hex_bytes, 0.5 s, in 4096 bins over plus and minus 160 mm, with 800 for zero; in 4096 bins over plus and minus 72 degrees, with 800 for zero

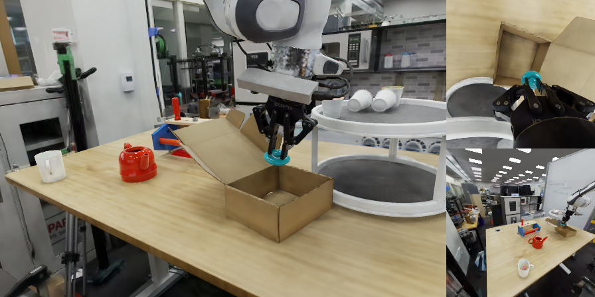R 102 203 596, -15 97 17, -80 -22 56, 26. Camera 326, -2 30 95, 100 8 0

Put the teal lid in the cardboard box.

8327B29FF7F980A7F8FFC
